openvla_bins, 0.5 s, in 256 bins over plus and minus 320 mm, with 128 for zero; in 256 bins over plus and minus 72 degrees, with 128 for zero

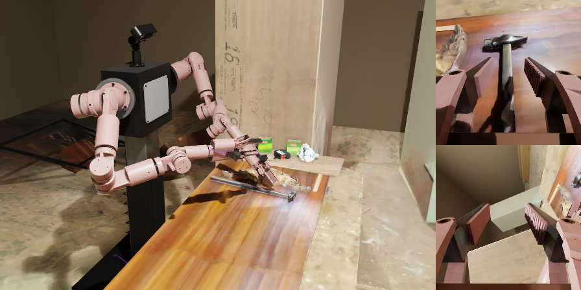R 148 7 1653, 91 -8 41, -21 76 61, 49. L 234 159 1874, 60 80 -3, -45 31 -84, 43. Camera 888, 0 -94 -34

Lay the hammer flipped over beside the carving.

128 128 128 128 128 128 158 126 106 139 131 123 135 140
